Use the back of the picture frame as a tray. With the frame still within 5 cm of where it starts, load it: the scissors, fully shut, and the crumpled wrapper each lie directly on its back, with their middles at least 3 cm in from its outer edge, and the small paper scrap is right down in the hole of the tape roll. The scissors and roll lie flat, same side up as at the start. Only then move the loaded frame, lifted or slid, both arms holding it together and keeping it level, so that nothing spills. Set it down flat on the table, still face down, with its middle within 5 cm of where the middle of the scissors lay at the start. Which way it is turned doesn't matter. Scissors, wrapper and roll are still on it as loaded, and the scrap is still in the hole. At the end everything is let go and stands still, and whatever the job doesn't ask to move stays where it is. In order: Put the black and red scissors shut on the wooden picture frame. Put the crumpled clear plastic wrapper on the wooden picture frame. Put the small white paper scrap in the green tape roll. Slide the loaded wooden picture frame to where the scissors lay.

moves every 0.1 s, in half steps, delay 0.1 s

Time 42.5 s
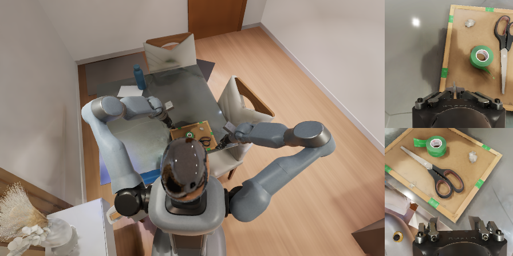C557 R542785406464590524556500583056e614657340 L474783434530594515540502408006e416650367

L531500491500512502500
L529500493500512504500
L529500493498512504500
L527500495498512504500
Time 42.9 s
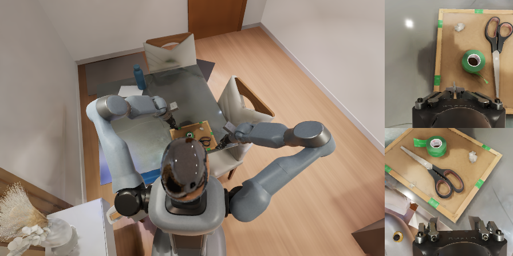C557 R542785406464590524556500583056e614657340 L480782432529595511531502405006e420649368

L521500496500508502500
L523502496500508502500
L523504494500510504500
L527504493500512504500
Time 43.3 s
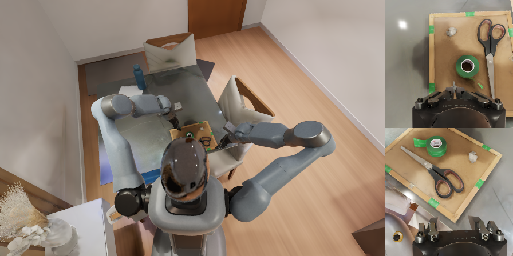C557 R542785406464590524556500583056e614657340 L485783430528596508524502403006e424650370

L523502494500510502500e501512508
L521502496500508502500e495514508
L519502496498506500500
L516502498500506502500
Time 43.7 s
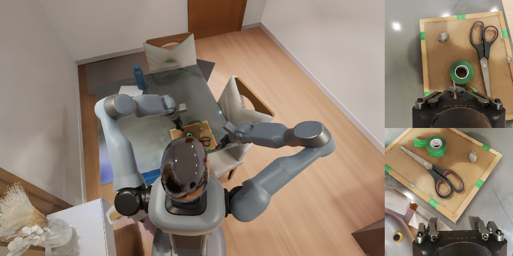C557 R542785406464590524556500583056e614657340 L489783429527596506518501402006e426651371

L514504497500506502500
L514502497500506502500
L510502499
L510502499500504500500e491512505
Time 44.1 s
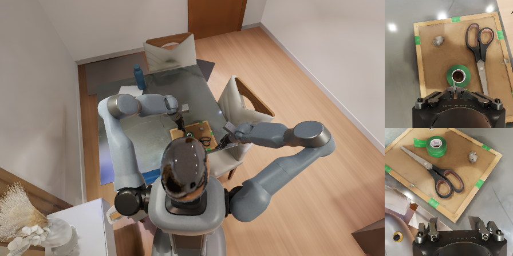C557 R542785406464590524556500583056e614657340 L492783428526596505515501401006e428652372

L508504499500504500500e489516507
L508504499500504500500
L510502499
L510504501500504502500
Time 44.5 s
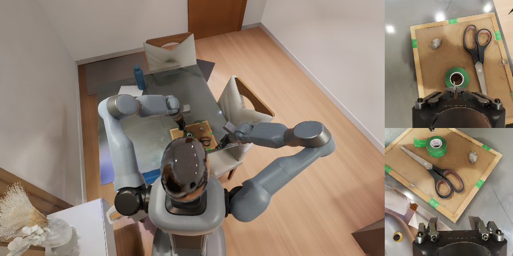C557 R542785406464590524556500583056e614657340 L493784428526596504512501401006e428653373

L510504499
L510504501500504500500e497512506
L508504499e495512506
L508504499500504502500
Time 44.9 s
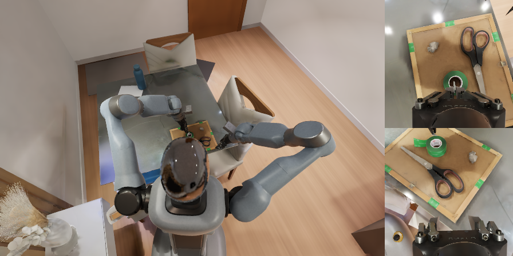C557 R542785406464590524556500583056e614657340 L495785427525597503509501400006e429654374

L508502499
L510504499500504502500
L506504501e493512505
L504502502e491512505
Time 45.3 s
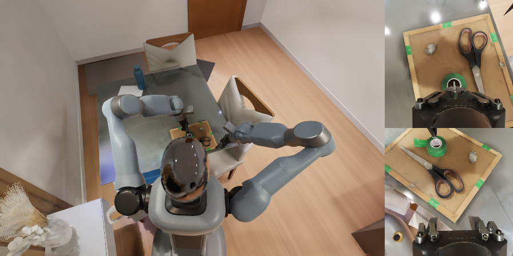C557 R542785406464590524556500583056e614657340 L497785427524597502506501400006e430655374

hold
hold
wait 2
L498506500
L500508500
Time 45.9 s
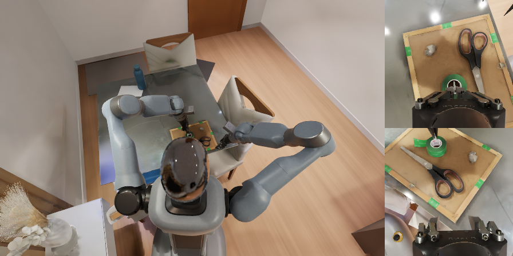C557 R542785406464590524556500583056e614657340 L497786427524597502506500400006e429656375

L500510500
L500510500
L500510500
L502508500
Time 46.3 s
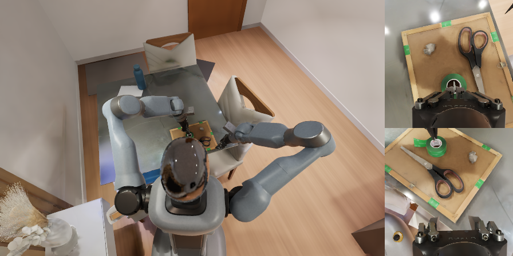C557 R542785406464590524556500583056e614657340 L497787426524597502507500400006e429657375

L502508500
L500510502
L500510502e491514505
L500510502e491514505
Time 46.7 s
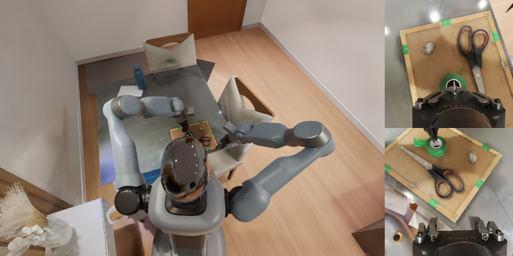C557 R542785406464590524556500583056e614657340 L497789426524597502506501400006e429658376

L502508500
L502508502
L500504502500500500514
L500502502500500500506
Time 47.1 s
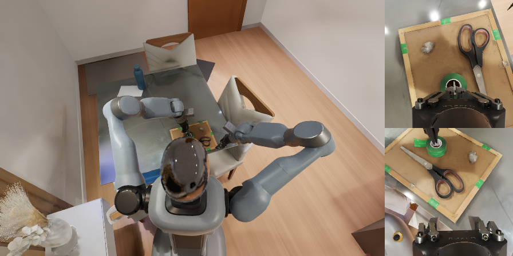C557 R542785406464590524556500583056e614657340 L497790426524597502507500400011e428660377

hold
hold
hold
hold
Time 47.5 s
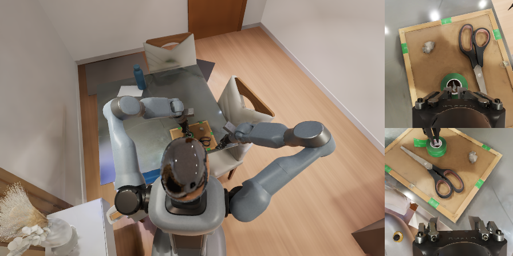C557 R542785406464590524556500583056e614657340 L497790427524597502507500400012e428659376

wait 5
L500488500
L498476500
L498468502
L498468502
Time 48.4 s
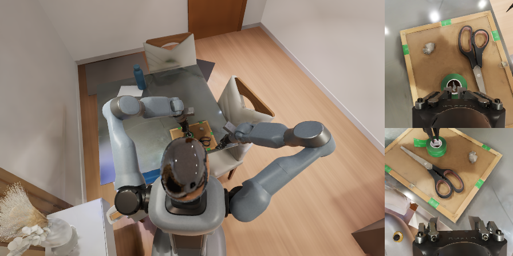C557 R542785406464590524556500583056e614657340 L497787427524597502506501400012e428658376

L498472500
L490480503500504498540
L479486506500506496540
L471488509500506496533
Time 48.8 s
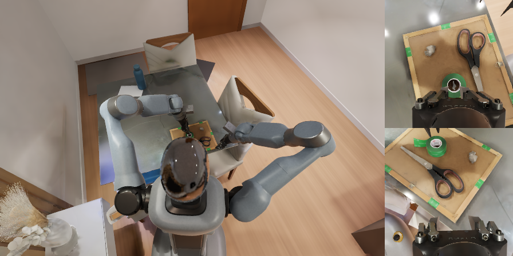C557 R542785406464590524556500583056e614657340 L494783427526597501503500400047e425656374

L471488511500508496514
L472488513500508496500
L471490513500506496500
L479492510502504496500
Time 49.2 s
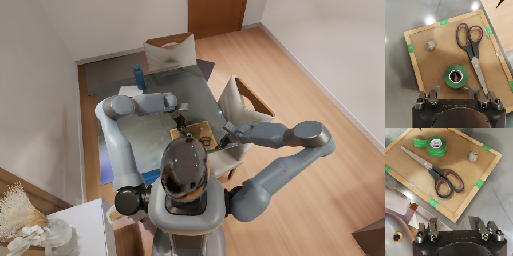C557 R542785406464590524556500583056e614657340 L490781429529596499497500400055e422656373

L477494510502504496500e474508495
L475496509500508496500e474512497
L473500509498508496500
L475500509500506496500
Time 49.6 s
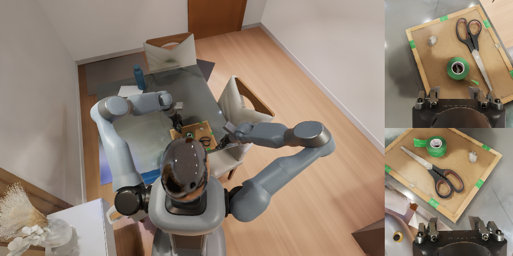C557 R542785406464590524556500583056e614657340 L485780430531595498492501400055e417657372

L471500511500506496500
L469500509500508496500
L469502513500506496500
L477502510500504496500
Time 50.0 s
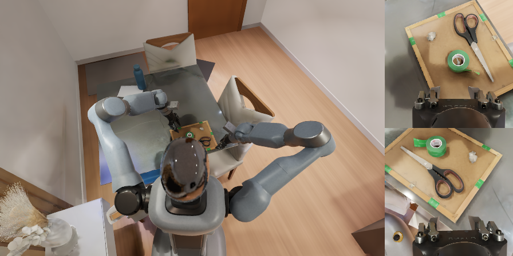C557 R542785406464590524556500583056e614657340 L479781433534594497486502401055e414659372

L477504508500506496500
L475506507500508496500
L471508511500506496500
L473508509500506496500
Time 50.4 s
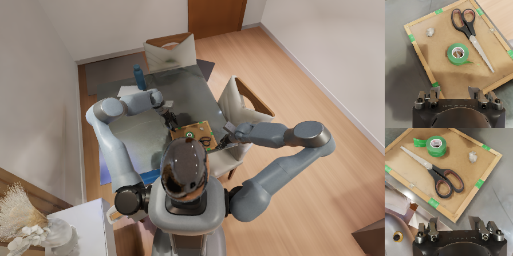C557 R542785406464590524556500583056e614657340 L475781434537593496481503402055e412661372

L475508509500506496500
L477506508498504498500
L479506508500504498500
L481504508500504498500
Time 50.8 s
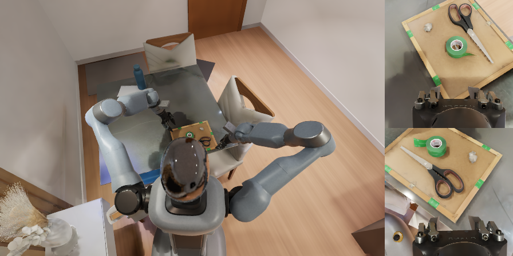C557 R542785406464590524556500583056e614657340 L471783435539592494476503403055e410664372

L481506504500504498500
L485504507
L487504505500502498500
L488506503
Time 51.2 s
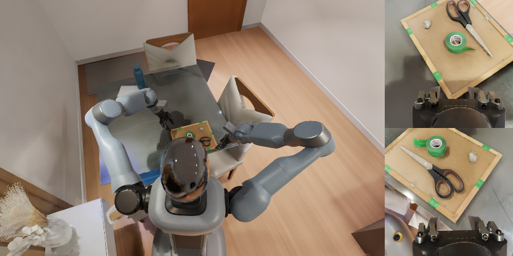C557 R542785406464590524556500583056e614657340 L468784436540591493473504404055e409665372

L488506503500502498500
L490506503
L490506503500502498500
L490506503
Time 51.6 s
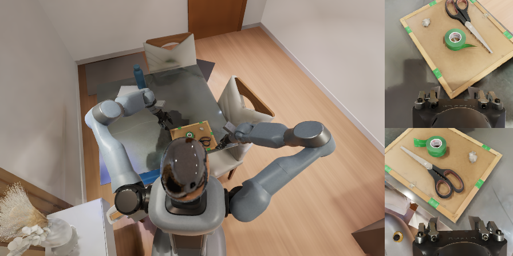C557 R542785406464590524556500583056e614657340 L467785437541591492472505404055e408667373

L490504503498502498500
L490504503
L489504505500502498500
L492504503
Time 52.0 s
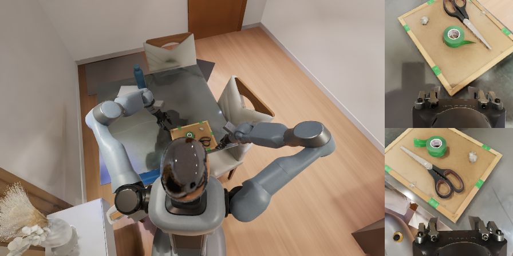C557 R542785406464590524556500583056e614657340 L465786437542590491470505405055e408669373

L492504503500502498500
L492504503
L494504503500502500500
hold
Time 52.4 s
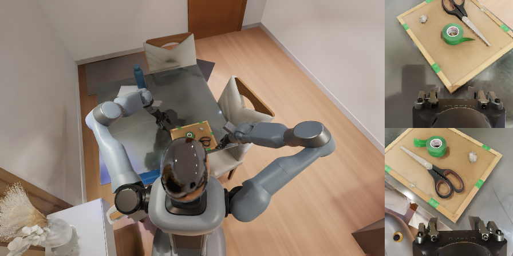C557 R542785406464590524556500583056e614657340 L463787438542590491468505405055e408670373

hold
hold
hold
R498510502 L504508498
R498520502 L506518499
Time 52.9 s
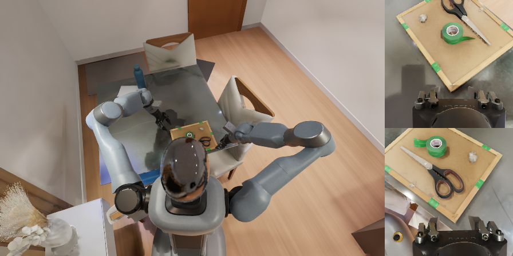C557 R542786406464590524556500583056e614657341 L463787438542590490468505405055e408670374

R498524504 L508524499
R497520506 L506520501
R497516506 L506516503
R500516504 L506516503
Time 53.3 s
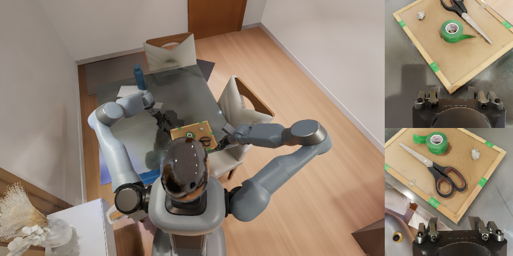C557 R541790406464590523556501583056e613659343 L465791437542590490468504405055e409672375

R499516506 L504514500
R499514506 L504514500
R499512506 L504512502
R500512504 L502512500
